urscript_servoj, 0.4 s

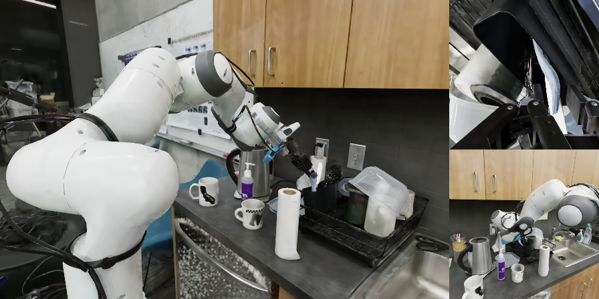R joints 33 52 -25 -73 -31 123 69, 774 63 183, 25 -66 -71, 63 67 -40, 30. Camera -104 -398 517, 66 71 -24, 73 -68 0
servoj([0.5752, 0.9130, -0.4393, -1.2754, -0.5358, 2.1455, 1.2014])
rq_move(168)

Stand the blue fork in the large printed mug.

servoj([0.5759, 0.9138, -0.4392, -1.2818, -0.5487, 2.1568, 1.2076])
rq_move(167)
